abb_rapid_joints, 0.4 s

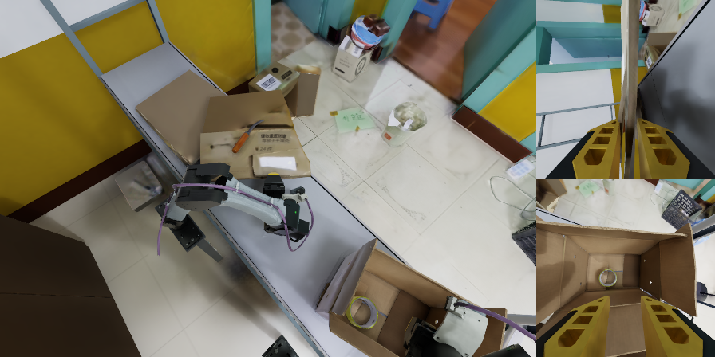R joints -16 76 102 -86 -8 -33, 262 -351 342, 51 1 -86, 29 -94 16, 34. L joints -50 119 79 -81 -75 -31, 324 163 151, 66 72 -22, -16 -16 -97, 16. Camera 63 -106 914, 29 33 -90, 75 -66 0
T_ROB_R: MoveAbsJ [-15.9,75.9,101.9,-86.5,-8.2,-33.0], vmax, fine, tool0;
T_ROB_R: g_MoveTo 33.7;
T_ROB_L: MoveAbsJ [-50.1,119.0,79.0,-80.6,-75.0,-30.7], vmax, fine, tool0;
T_ROB_L: g_MoveTo 15.5;

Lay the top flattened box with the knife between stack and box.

T_ROB_R: MoveAbsJ [-16.0,75.3,102.3,-85.9,-8.6,-33.5], vmax, fine, tool0;
T_ROB_R: g_MoveTo 34.3;
T_ROB_L: MoveAbsJ [-62.0,119.2,76.3,-87.0,-76.2,-40.1], vmax, fine, tool0;
T_ROB_L: g_MoveTo 0.0;
